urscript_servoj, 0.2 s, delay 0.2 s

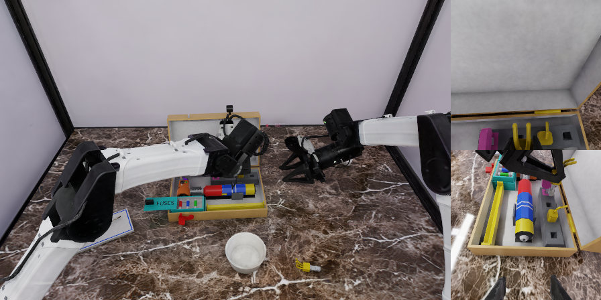R joints 16 125 89 -34 -57 -71, 419 -160 82, 0 86 -50, 100 4 6, 38. L joints -52 139 120 -33 -37 -42, 450 -9 99, 77 -2 -64, 3 -100 7, 16. Camera -169 -1 663, 76 0 -65, 0 -100 -1
servoj([0.2763, 2.1732, 1.5448, -0.5921, -0.9959, -1.2410]) # right
rq_move(152) # right
servoj([-0.9084, 2.4249, 2.0914, -0.5737, -0.6433, -0.7375]) # left
rq_move(211) # left

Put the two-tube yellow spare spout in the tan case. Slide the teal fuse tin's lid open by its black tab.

servoj([0.2742, 2.2004, 1.5554, -0.6511, -1.0138, -1.2459]) # right
servoj([-0.9135, 2.4851, 2.1102, -0.5734, -0.6941, -0.7213]) # left
rq_move(231) # left
